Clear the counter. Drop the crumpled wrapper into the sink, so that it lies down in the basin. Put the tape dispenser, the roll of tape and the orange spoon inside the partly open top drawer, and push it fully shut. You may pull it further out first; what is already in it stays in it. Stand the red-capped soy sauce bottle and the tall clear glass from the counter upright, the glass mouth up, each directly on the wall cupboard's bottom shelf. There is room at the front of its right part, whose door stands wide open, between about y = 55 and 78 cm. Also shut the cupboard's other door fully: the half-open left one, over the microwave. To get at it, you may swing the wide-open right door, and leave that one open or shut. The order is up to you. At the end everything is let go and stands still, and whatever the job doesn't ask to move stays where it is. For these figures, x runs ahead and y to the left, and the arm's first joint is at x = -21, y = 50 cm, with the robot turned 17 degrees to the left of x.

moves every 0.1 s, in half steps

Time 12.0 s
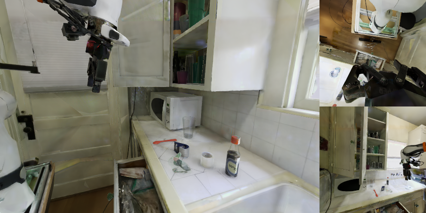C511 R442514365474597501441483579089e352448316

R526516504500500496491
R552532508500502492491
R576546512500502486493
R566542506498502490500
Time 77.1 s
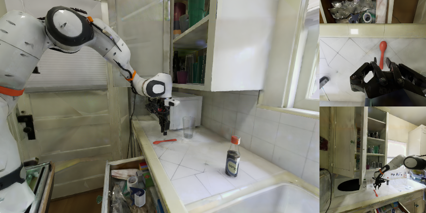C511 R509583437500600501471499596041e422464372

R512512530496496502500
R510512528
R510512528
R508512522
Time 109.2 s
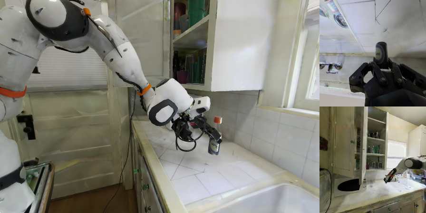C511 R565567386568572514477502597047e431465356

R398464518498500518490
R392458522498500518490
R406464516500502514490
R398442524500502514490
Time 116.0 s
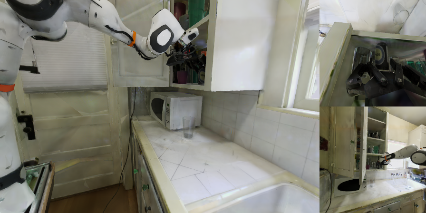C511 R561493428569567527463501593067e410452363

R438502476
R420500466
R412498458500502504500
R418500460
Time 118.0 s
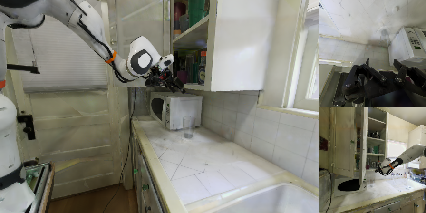C511 R532522435563570532452502588088e400446356

R542570542504492492500
R540556530502494494500
R542560532502494492500
R546562538504494492500
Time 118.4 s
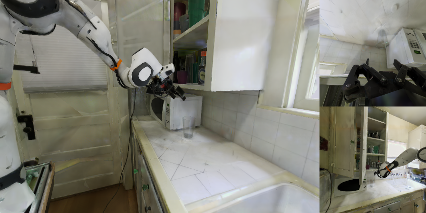C511 R533532441563568537448501586088e405450362

R550568546506492492500
R548554536504494494500
R550562532504496494500
R550570532504496494500
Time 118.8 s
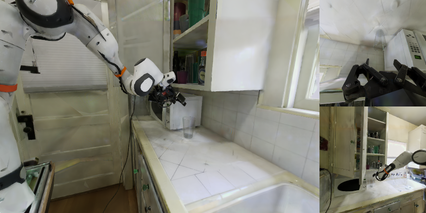C511 R535541447563566541445501583088e412454365

R548580538506496494500
R546566528504498494500
R546574524504498496500
R544580520
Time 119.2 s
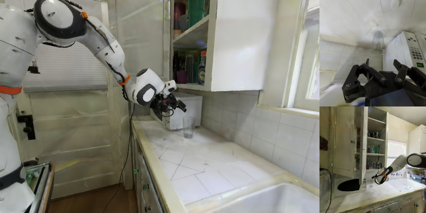C511 R536551451563564544443500582088e419460369

R542584520504498496500
R540570514
R538566510
R536558506
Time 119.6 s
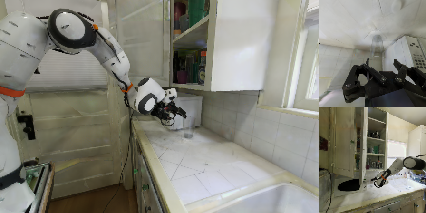C511 R537561453563563545442499581088e424466371

R534552504
R532548502
R532542502
R530536500
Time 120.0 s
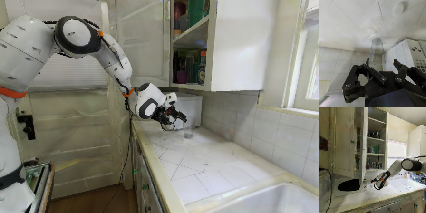C511 R538567454563563545442499582088e427469373

R530532500
R530530500
R528530500
R528530498
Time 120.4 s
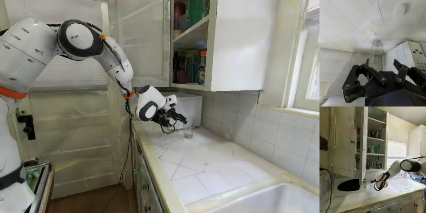C511 R538569454563563545442499582088e428471374

R528526498
R528520498
R528514498
R528512498
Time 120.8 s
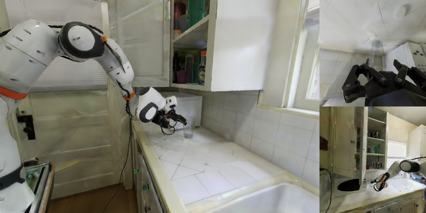C511 R538571454563563545442499582088e429472374

R526510498
R524512498
R516510500
R508506502
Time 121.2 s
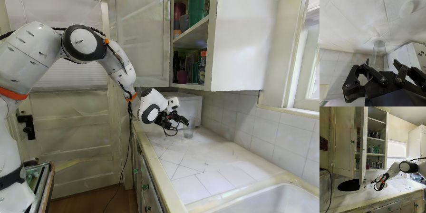C511 R542573453564562545442500582088e431474374

hold
R498498502
R496496500
R496496498
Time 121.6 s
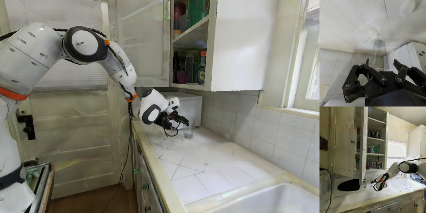C511 R542573454564562546442500581088e432475375

R496498498
R496498496
R496498496
R496498496
R496498496
R496498496
R516516510
R534536524
R540540528
R552554536
R558560542
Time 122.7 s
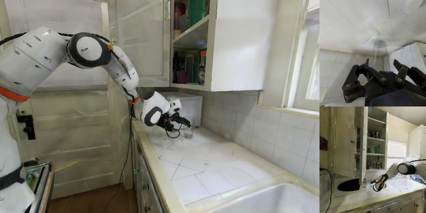C511 R545576456564562546442500582088e434479376

R556556540
R552550538
R544542532
R536534526
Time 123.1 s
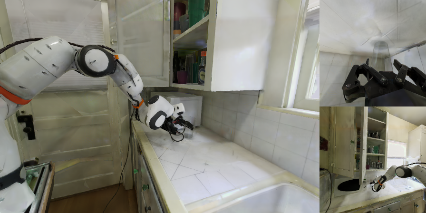C511 R551582460564561546442499582088e438487379

R526524520498500500460
R518518516498500500460
R514516512496500502460
R510514510496500502460
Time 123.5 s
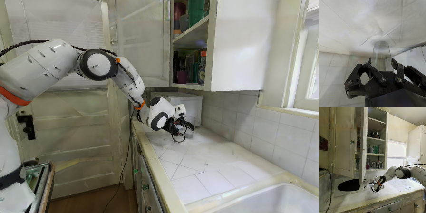C511 R553583461564561546442499582075e439490380

R508514508496500502460
R508514508496500502460
R506514508496500502460
R504514506
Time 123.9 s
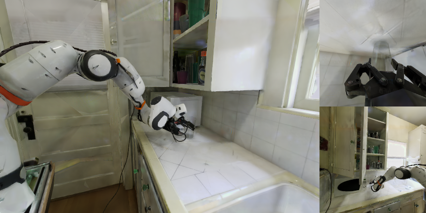C511 R554583462564561546442500581075e439490380

R500514502
R498514500
R496514498
R484470490
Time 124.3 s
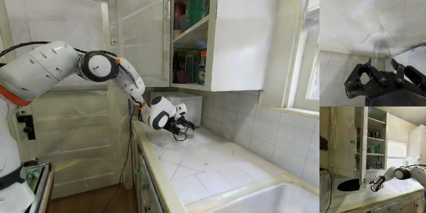C511 R554583463564561546442501581075e438491381

R472424480
R472426480
R474426482
R478436484
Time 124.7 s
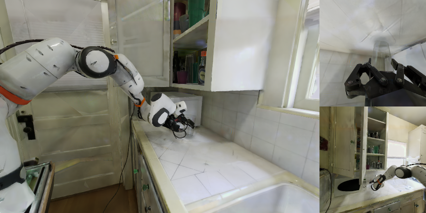C511 R553579462563563545441501581075e437487380

R480450484
R482456486
R484458488
R486458490
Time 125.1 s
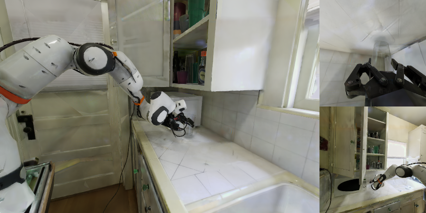C511 R552577461563563545442501581075e436485379

R488464492
R490478494
R494492496
hold
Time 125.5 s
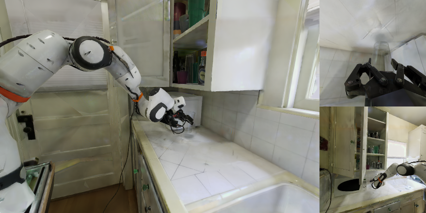C511 R550573460563563545442500582075e434481378

R502504502
R506504504
R508502506
R508502506
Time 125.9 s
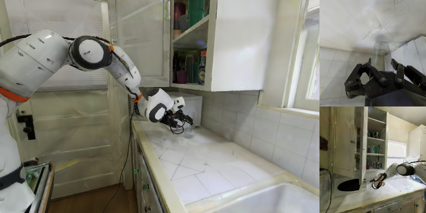C511 R550573460563563545442501582075e434481378

R508502506
R508502506
R508502506
R508502506
R508502506
R506502506
R504500504
hold
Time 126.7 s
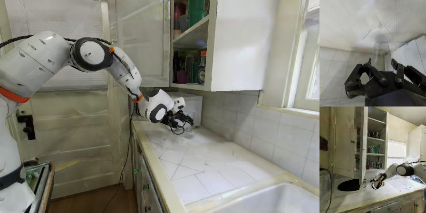C511 R551573460564563545442501582075e435482378

hold
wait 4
R468468484500500506490
R438434466498500512490
R408402450496502518490
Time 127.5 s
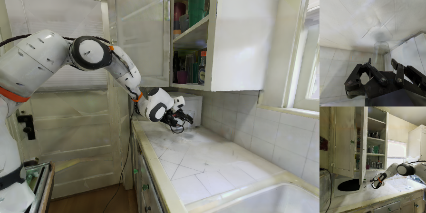C511 R550570460564562546443499582075e433479377

R384384432494502524490
R396412436492502522490
R386414430492502524490
R380416424490502526490
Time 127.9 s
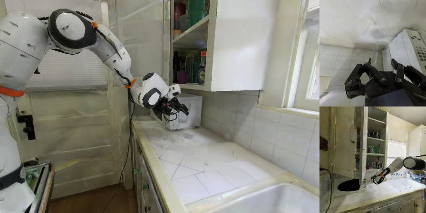C511 R540554456560566545444496583075e423464370

R378402422490502526490
R400424436492502520490
R402410436492502518490
R410400440492504514490
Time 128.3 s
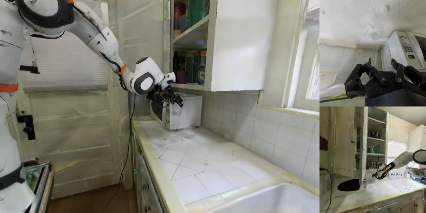C511 R530540450556571543445493583075e411453362

R416382440492506510490
R432362444494506504490
R444354444494506500490
R458352446494508498490
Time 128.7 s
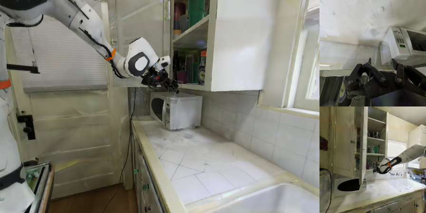C511 R524518446557570542447493585075e399446353

R468354450494508496490
R480354458494508494490
R492352466494508492490
R528370486494508490490
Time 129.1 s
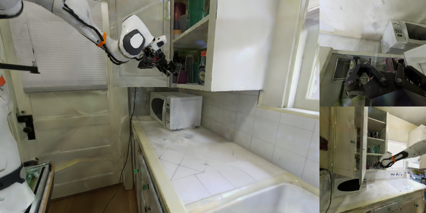C511 R522495443562567541450495586075e392443347

R560388504494508488490
R584438520494508490490
R598480530492506494490
R608512536492506496490
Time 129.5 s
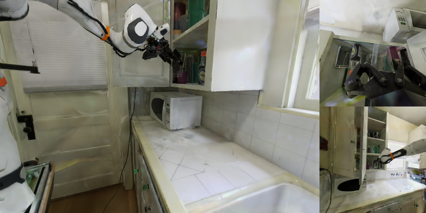C511 R528482446566563540451496587075e394444349

R590520528492506498490
R590520528492504498490
R584514524494504496490
R580508522494504496490
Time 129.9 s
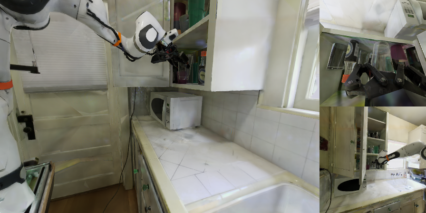C511 R541486452568563539452498588075e404448357

R564506514494504498490
R554512510494502498490
R546516506494502498490
R540520502494502500490
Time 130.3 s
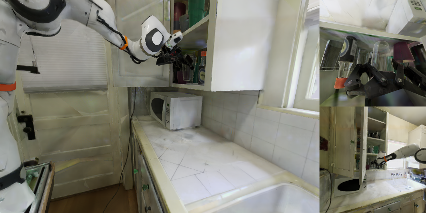C511 R547487455569562538452498588075e409451361

R534518500494502500490
R528516496
R524516494
R520516492
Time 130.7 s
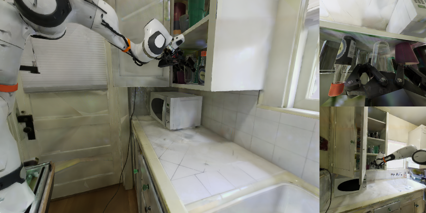C511 R550491457569562538453499588075e412454363

R518514490
R516514490
R516514490
R514510490
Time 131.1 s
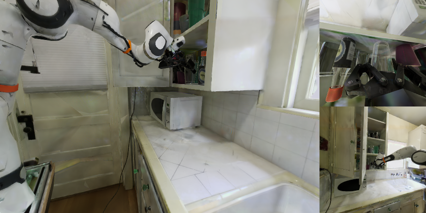C511 R550493457568563537453499588075e413454364

R514506490
R512502490
R512500488
R512500488
R512500488
R512500490
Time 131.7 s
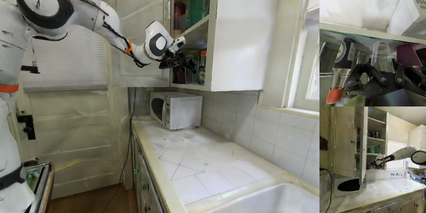C511 R551493456569563537453499588075e413454364

R508500494
R504500498
hold
hold
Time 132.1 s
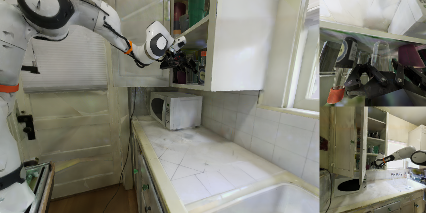C511 R552493456569563536453501588075e414455364

hold
hold
R498502500500500500514
R498502500500500500514
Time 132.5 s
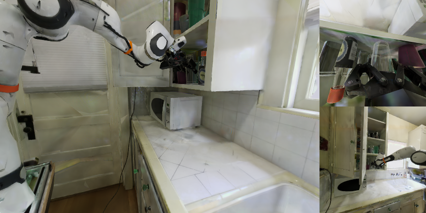C511 R552493456569562536453501588077e414455364

R498502500500500500514
R498504500500500500509
R498508498
R496510498
R496510498
R496510498
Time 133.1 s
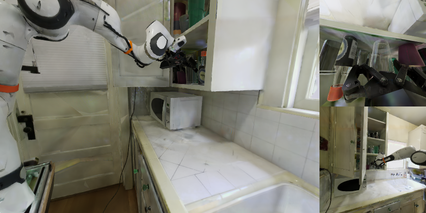C511 R552492456570562536453501588088e414455364

R496510498
R496506498
R496504498
R470500484
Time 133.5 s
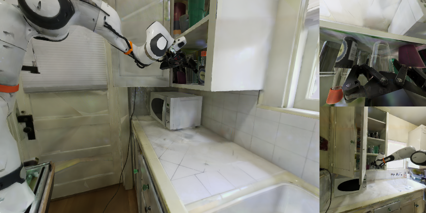C511 R552493456569562536453501588088e414455364

R444498470
R438496466
R418492456
R406492448
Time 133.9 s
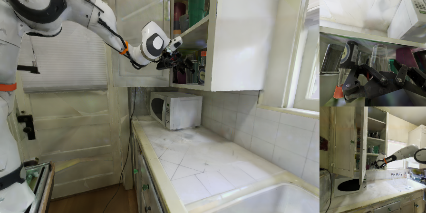C511 R546493453570562536453501588088e409451360

R410494448
R402496444496502500500
R400498442494504498500
R394500440492506496500
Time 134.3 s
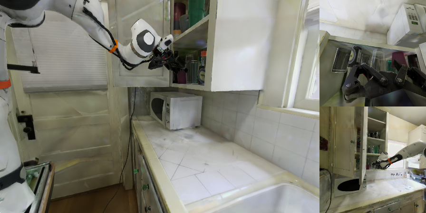C511 R535493447571561534454504589088e400446354

R416500452496504498500
R414500460
R410498466496502500500
R398498470
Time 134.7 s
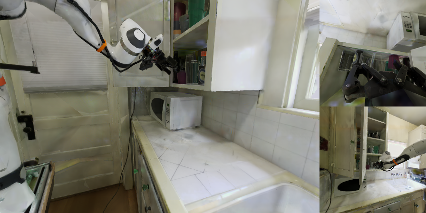C511 R524494444573561532455506589088e392443347

R416498474
R410498478496500502500
R408498482
R398498486496500504500
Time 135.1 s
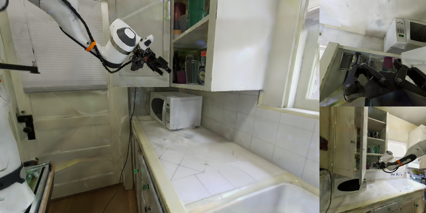C511 R511494444572561534453506588088e385442341

R418496486
R416496486496500504500
R412496486
R404498488496500502500
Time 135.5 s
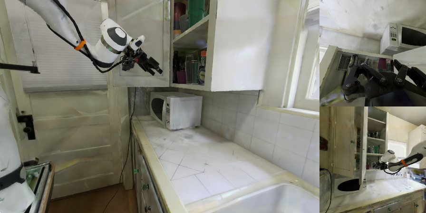C511 R499495445570562536451506587088e379441337

R422496486
R420496484496500502500
R416496484
R406496488496500502500
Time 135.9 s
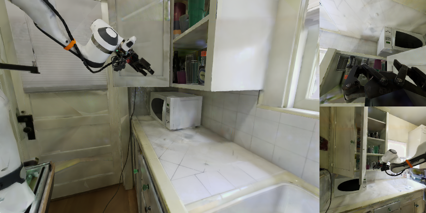C511 R488496447569562537449505586088e373441333

R424494488
R420494486496500502500
R418494486
R408496490496500504500
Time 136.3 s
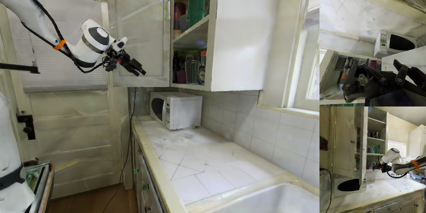C511 R476497448568563539446506584088e368442328

R424494488
R422494488
R418496488498502504500
R406498492500500506500
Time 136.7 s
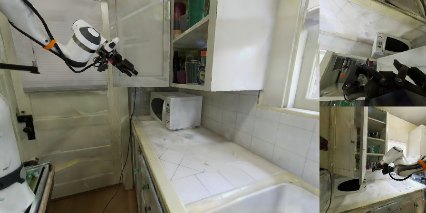C511 R464497450566563540445506583088e364443324

R424496490
R422494488
R418494488498502504500
R406496492498500504500
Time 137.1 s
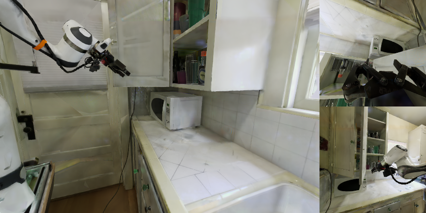C511 R452498451565564542443505582088e360445320

R424496492
R424496498498500504500
R424496506500502506500
R414496516500500506500
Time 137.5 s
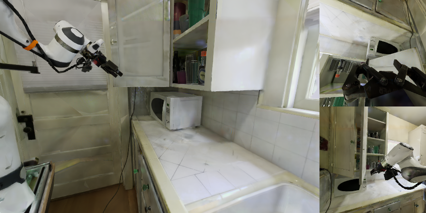C511 R441498454563564543441504580088e358446317

R432494510
R436492522498502506500
R440492534498504506500
R434490548498504506500
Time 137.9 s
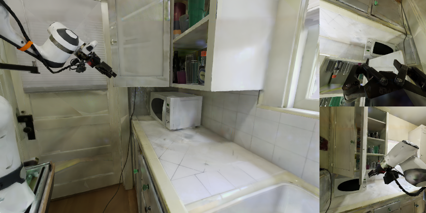C511 R431499458562565545439503579088e357446317

R448488544498504506500
R452488558498502508500
R456488568498504508500
R452488582498504508500
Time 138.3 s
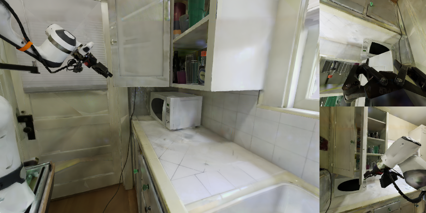C511 R422499465561565546439502579088e357445321

R464490568498504508500
R490488570498504506500
R514488566498504506500
R528486566498506504500
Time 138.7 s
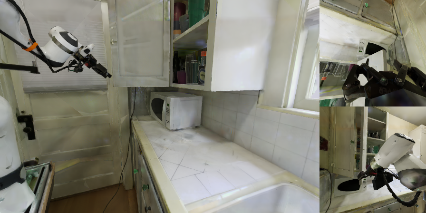C511 R418500473559566547438500578088e360444327

R526486554498504502500
R528486546
R528484538
R528482532
